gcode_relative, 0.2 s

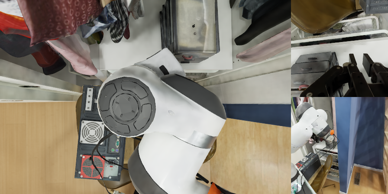R 445 298 149, 23 -6 -97, -22 97 -11, 21. Camera 372 317 731, 5 -7 -100, 37 -93 8

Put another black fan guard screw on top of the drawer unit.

G91 G1 X-21.0 Y7.8 Z-12.2 A0.1 B0.9 C0.1 S20.1
